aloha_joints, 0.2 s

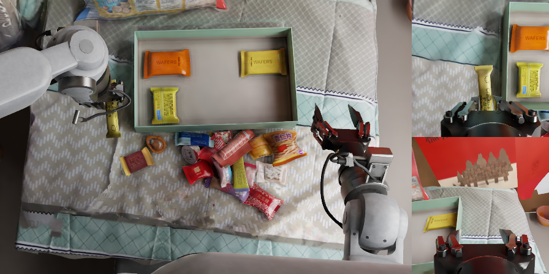R joints -88 86 38 106 7 -24 -12, 431 -233 112, 82 12 -56, 6 -99 -12, 69. L joints -2 -41 68 -94 -142 29 -58, 406 228 93, 1 -1 -100, 13 -99 1, 23. Camera 117 9 1176, 21 1 -98, 7 -100 0
[-0.042, -0.708, 1.187, -1.638, -2.484, 0.498, -1.015, 0.27, -1.538, 1.505, 0.661, 1.844, 0.114, -0.419, -0.212, 0.79]

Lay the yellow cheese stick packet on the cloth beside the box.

[-0.048, -0.663, 1.187, -1.594, -2.444, 0.566, -0.950, 0.23, -1.538, 1.505, 0.661, 1.844, 0.114, -0.419, -0.212, 0.79]
